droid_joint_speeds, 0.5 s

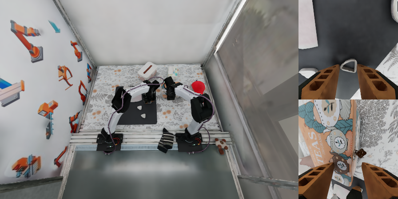R joints 24 97 64 -37 11 108, 358 -183 73, 39 -4 -92, -92 -6 -39, 59. L joints -45 132 106 -65 -1 -62, 314 -1 18, -1 1 -100, 31 -95 -2, 37. Camera -177 -15 954, 48 1 -88, -1 -100 -2

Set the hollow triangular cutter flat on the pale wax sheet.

[0.00, 0.00, 0.00, 0.00, 0.00, 0.00, 0.39, 0.00, 0.01, 0.00, -0.01, 0.00, 0.00, 0.71]
